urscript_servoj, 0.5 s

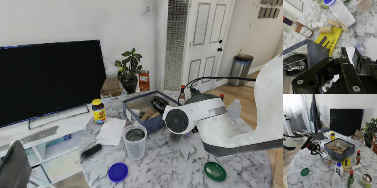R joints 89 51 -63 -133 -19 143 -9, 499 28 154, 23 -81 -54, -75 21 -63, 15. Camera 264 587 589, 65 -61 -46, -69 -72 -3
servoj([1.5491, 0.8897, -1.0981, -2.3213, -0.3311, 2.4946, -0.1558])
rq_move(211)

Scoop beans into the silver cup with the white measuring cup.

servoj([1.5742, 0.9197, -1.0926, -2.2903, -0.3134, 2.4358, -0.1666])
rq_move(254)
